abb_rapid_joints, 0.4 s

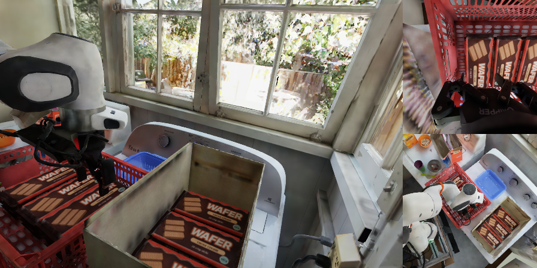R joints 7 -10 3 -159 0 150 -3, 377 64 135, 0 0 -100, -21 98 0, 88. Camera 240 -392 482, 70 60 -38, 68 -73 11
MoveAbsJ [6.6,-10.2,3.0,-159.1,0.1,150.0,-3.4], vmax, fine, tool0;
g_MoveTo 88.1;

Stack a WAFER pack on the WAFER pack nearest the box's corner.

MoveAbsJ [6.8,-6.5,3.3,-159.5,0.0,154.4,-3.4], vmax, fine, tool0;
g_MoveTo 88.4;
